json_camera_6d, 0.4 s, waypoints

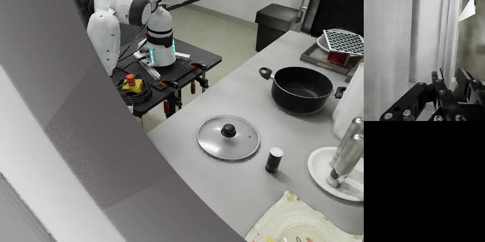R -331 176 1245, -34 75 56, 60 -29 75, 23. Camera 783, 0 -75 -67
{"arm": {"position": [-0.331, 0.176, 1.245], "rotation": [-0.724, -0.594, 0.351, 0.598, -0.287, 0.748], "gripper": 0.023}}

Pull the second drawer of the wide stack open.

{"arm": {"position": [-0.326, 0.200, 1.251], "rotation": [-0.717, -0.608, 0.341, 0.593, -0.275, 0.757], "gripper": 0.023}}
